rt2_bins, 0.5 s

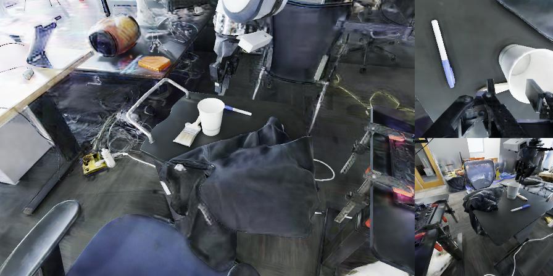R 675 -10 153, 4 13 -99, 16 98 14, 42. Camera 425 591 547, 33 -64 -69, -90 -44 -2

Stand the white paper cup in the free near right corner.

0 128 128 128 128 128 128 133
